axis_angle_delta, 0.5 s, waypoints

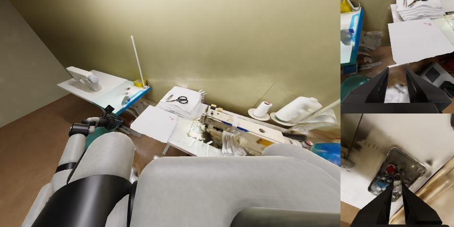R 169 -646 21, 15 3 -99, 11 -99 -1, 22. L 475 433 148, 58 -44 -68, -61 -79 -1, 39. Base. Camera 63 61 669, 68 2 -74, 0 -100 -2

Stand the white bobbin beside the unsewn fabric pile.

right position: 0.4 0.1 -0.5; rotation: 0.89 -0.34 -0.30 0.2; gripper: 2.3
left position: 0.0 0.0 0.0; gripper: 4.0
base: 0.0 0.0 0.0
